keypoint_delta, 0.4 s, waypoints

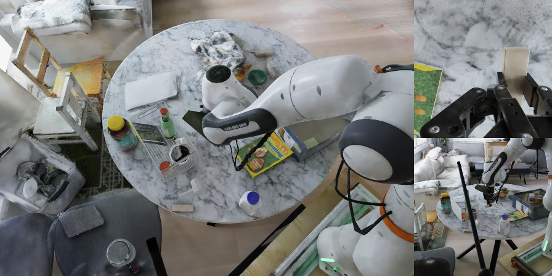R 30 892 482, 0 100 3, -73 -2 69, 24. Camera 971, 0 89 45, 100 0 0

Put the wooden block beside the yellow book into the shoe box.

R505491494485500510519502477
